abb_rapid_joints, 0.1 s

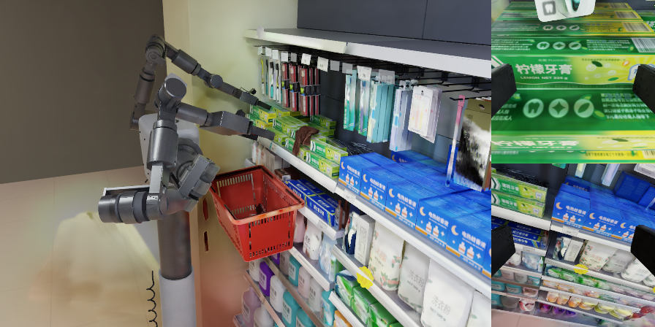R joints 144 38 -51 -115 130 90 27, 183 -504 226, 93 -2 -37, 9 -96 27, 94. L joints 103 -115 78 110 -35 -10 8, 559 307 124, 90 -1 -44, -1 -100 0, 94. Camera -337 -1654 597, 35 87 -34, 93 -38 0
T_ROB_R: MoveAbsJ [143.6,38.0,-51.4,-115.5,130.3,90.3,26.6], vmax, fine, tool0;
T_ROB_R: g_MoveTo 94.0;
T_ROB_L: MoveAbsJ [103.2,-114.6,78.3,109.8,-34.7,-9.9,7.9], vmax, fine, tool0;
T_ROB_L: g_MoveTo 94.0;

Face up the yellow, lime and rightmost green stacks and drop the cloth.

T_ROB_L: MoveAbsJ [101.6,-113.0,77.0,111.1,-40.4,-9.8,14.6], vmax, fine, tool0;
